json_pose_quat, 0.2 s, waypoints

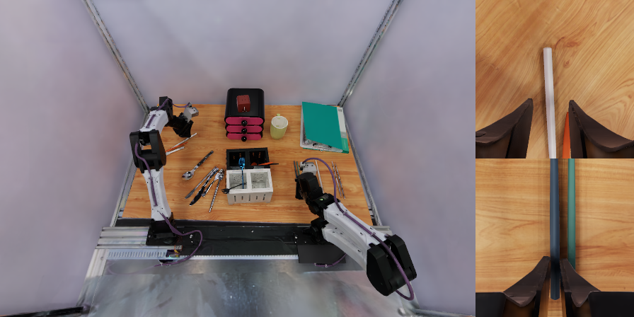R 207 -258 25, 72 0 -69, 0 -100 0, 7. L 521 290 46, 34 -48 -81, -82 -58 0, 30. Camera -183 6 943, 52 2 -86, 0 -100 -2
{"right": {"position": [0.207, -0.258, 0.025], "rotation": [0.002, -0.920, -0.002, -0.392], "gripper": 0.007}, "left": {"position": [0.521, 0.290, 0.046], "rotation": [0.143, 0.843, -0.438, 0.276], "gripper": 0.030}}

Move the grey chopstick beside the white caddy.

{"right": {"position": [0.207, -0.259, 0.024], "rotation": [0.000, -0.919, -0.001, -0.395], "gripper": 0.000}, "left": {"position": [0.517, 0.286, 0.042], "rotation": [0.149, 0.844, -0.442, 0.265]}}
